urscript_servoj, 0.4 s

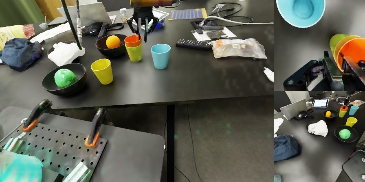R joints -16 35 5 -106 6 137 -42, 608 -100 92, -6 13 -99, -44 89 14, 21. Camera 47 -296 361, 64 31 -71, 31 -94 -14
servoj([-0.2740, 0.6040, 0.0893, -1.8575, 0.1004, 2.3852, -0.7281])
rq_move(193)

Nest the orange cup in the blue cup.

servoj([-0.2791, 0.5703, 0.0910, -1.8732, 0.1051, 2.3540, -0.7308])
rq_move(192)
